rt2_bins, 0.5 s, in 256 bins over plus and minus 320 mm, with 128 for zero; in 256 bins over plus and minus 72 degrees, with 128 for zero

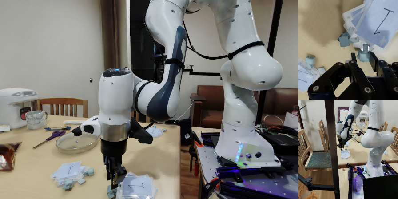R 433 227 59, 12 -6 -99, -67 73 -13, 33. Camera 257 609 417, 16 -96 -23, -99 -16 1

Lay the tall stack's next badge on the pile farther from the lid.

0 128 128 128 128 128 128 159
